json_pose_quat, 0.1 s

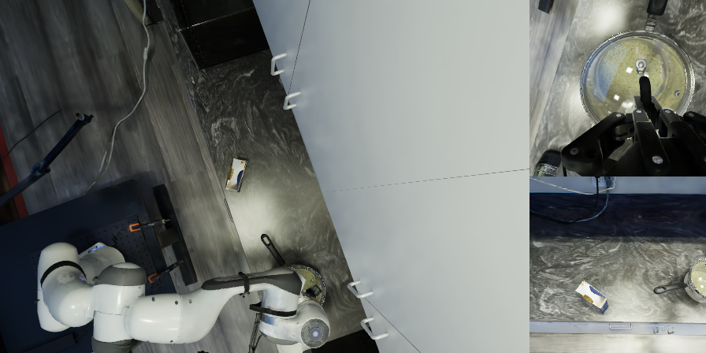R 660 -323 164, 0 0 -100, 93 37 0, 13. Camera 662 19 1404, 2 6 -100, 93 -36 0
{"arm": {"position": [0.660, -0.323, 0.164], "rotation": [0.001, -0.560, -0.828, 0.001], "gripper": 0.013}}

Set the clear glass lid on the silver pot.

{"arm": {"position": [0.661, -0.325, 0.163], "rotation": [0.002, -0.560, -0.829, 0.001], "gripper": 0.000}}
